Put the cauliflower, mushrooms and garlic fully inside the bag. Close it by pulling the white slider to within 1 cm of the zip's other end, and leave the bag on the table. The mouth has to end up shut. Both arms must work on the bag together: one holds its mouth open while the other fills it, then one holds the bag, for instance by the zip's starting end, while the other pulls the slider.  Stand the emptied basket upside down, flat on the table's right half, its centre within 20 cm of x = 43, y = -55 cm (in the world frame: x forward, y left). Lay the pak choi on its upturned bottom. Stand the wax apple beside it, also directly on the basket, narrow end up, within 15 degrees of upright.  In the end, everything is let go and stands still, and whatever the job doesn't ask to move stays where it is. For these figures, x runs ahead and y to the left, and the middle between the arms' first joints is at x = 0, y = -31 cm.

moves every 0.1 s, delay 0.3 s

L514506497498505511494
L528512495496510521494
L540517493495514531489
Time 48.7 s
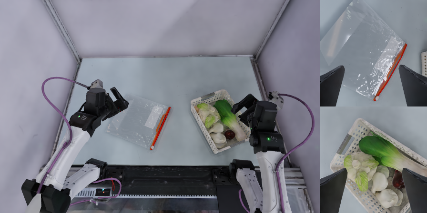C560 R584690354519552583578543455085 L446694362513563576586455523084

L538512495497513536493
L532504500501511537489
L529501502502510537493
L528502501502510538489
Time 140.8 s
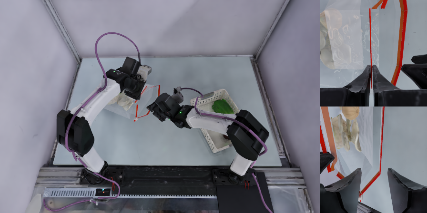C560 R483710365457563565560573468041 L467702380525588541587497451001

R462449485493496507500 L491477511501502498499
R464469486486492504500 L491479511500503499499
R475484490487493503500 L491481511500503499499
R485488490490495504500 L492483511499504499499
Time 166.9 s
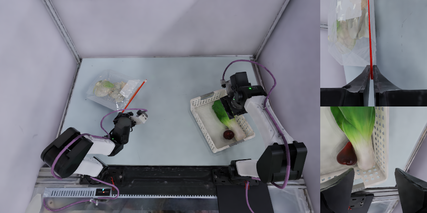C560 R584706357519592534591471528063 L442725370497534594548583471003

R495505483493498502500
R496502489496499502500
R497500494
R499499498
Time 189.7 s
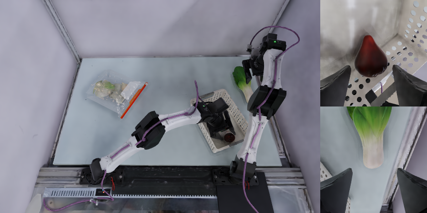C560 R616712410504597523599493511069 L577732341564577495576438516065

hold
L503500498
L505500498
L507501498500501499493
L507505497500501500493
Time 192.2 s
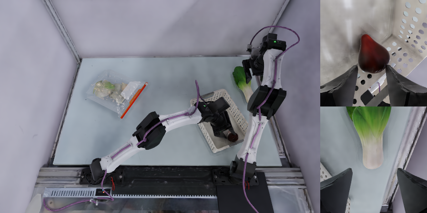C560 R616712410504597523599493511069 L579731342566575495575436516043

L498502499
L498502499
L497502499
L497502499
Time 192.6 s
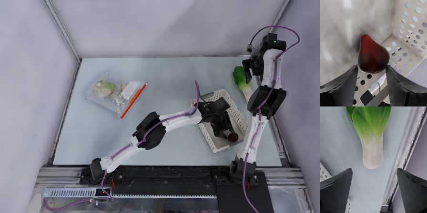C560 R616712410504597523599493511069 L579731342566575495574435516043

L497501499
L497501499
L497501499
L497501499
L498501499
L497502500499500503511
L497502500499500503511
L497503501499500503514
L500502503500500502506
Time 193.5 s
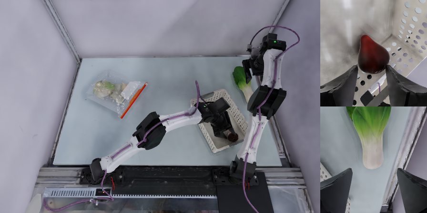C560 R616712410504597523599493511069 L579732341566575495575436516045

L502504504
L504506506
L504507506
L504507506
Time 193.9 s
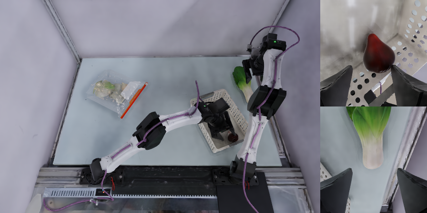C560 R616712410504597523599493511069 L577732340562578493578439518060

L504507506
L504506506
L504506506
L504506506
L503506505
L501506504
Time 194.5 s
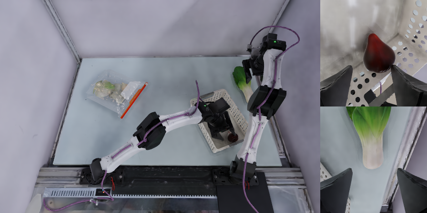C560 R616712410504597523599493511069 L578733341563578493577439518060

L500505504
L499505503
L498504503
L497504502
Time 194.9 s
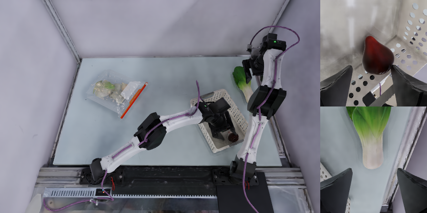C560 R616712410504597523599493511069 L579733341564577494576438517060

L497504501
L497504500
L498501500499500501508
L498498499499500501508
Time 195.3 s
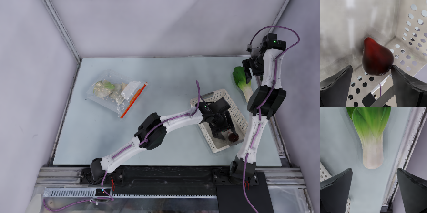C560 R616712410504597523599493511069 L579733341564576494576437516060

L499495499499500501514
L500490499500500500508
L500490499500500500506
L501489500
L501489500
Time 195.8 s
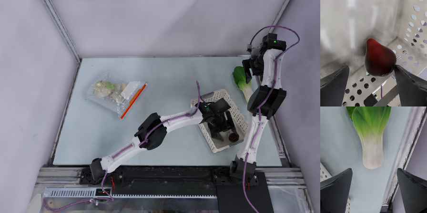C560 R616712410504597523599493511069 L579734341563577493577439516074

L501489501
L502489501
L502489501
L502489501
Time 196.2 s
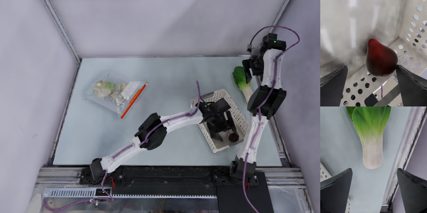C560 R616712410504597523599493511069 L578734341562578493578439516075

L503490501
L504490501
L504490501
L504491501500500497500
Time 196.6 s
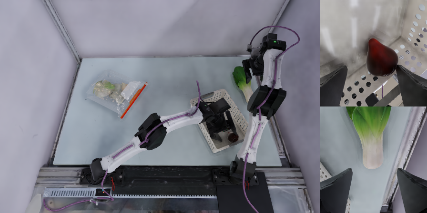C560 R616712410504597523599493511069 L577734341561579493579440517076

L504491501500500497500
L504491501500500497500
L504491501501500497500
L504492501501500497500
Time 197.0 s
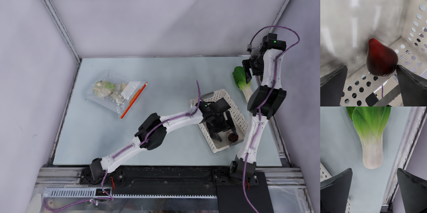C560 R616712410504597523599493511069 L577734341561579493579441517076

L504492501501500497500
L504492501501500497500
L504492501501500497500
L504492501
L503493501
L502494501
L501495500
L500496500
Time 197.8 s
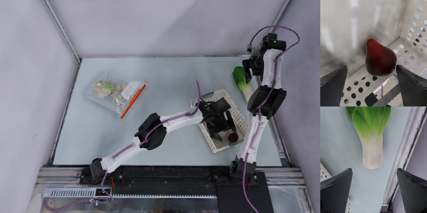C560 R616712410504597523599493511069 L578734341562578494578440516076

L499496499
L499497499
L499497499
L498491498497494501500
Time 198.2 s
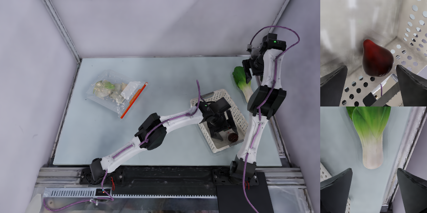C560 R616712410504597523599493511069 L578733342563578494577439516076

L497485497495488502500
L498484497493481504500
L503481498493477503500
L508487497493476503494
L508497494492476504494
L509506495493480504494
